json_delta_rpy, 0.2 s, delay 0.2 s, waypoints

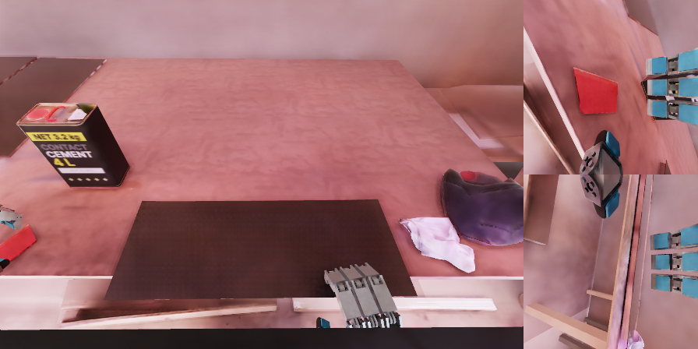R 284 -154 10, 70 9 -71, -67 40 -62, 70, tips -101 -54 143, -118 -138 144, -92 -157 141, -65 -174 139. L 401 597 64, 48 0 -88, 87 13 47, 62, tips -101 58 140, -111 134 142, -83 149 140, -54 160 135. Base. Head 0 47. Camera 128 1 603, 68 -1 -73, -1 -100 1

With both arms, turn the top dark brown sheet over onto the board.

{"right": {"position": {"x": 0.2, "y": 0.2, "z": -0.1}, "rotation": {"roll": 0.1, "pitch": 0.2, "yaw": -0.1}, "grip": 0.50, "thumb": {"thumb_x": 0.1, "thumb_y": -0.1, "thumb_z": -0.1}, "index": {"index_x": 0.2, "index_y": 0.2, "index_z": 0.0}, "middle": {"middle_x": 0.2, "middle_y": 0.3, "middle_z": 0.0}, "ring": {"ring_x": 0.0, "ring_y": -0.1, "ring_z": 0.0}}, "left": {"position": {"x": -20.1, "y": -14.9, "z": 0.0}, "rotation": {"roll": -0.1, "pitch": 0.3, "yaw": 0.0}, "grip": 0.44, "thumb": {"thumb_x": 0.3, "thumb_y": 0.9, "thumb_z": -0.5}, "index": {"index_x": 0.3, "index_y": -0.4, "index_z": -0.1}, "middle": {"middle_x": 0.2, "middle_y": -0.4, "middle_z": -0.1}, "ring": {"ring_x": 0.2, "ring_y": -0.4, "ring_z": -0.1}}, "head": {"pan": 0.0, "tilt": -0.3}}
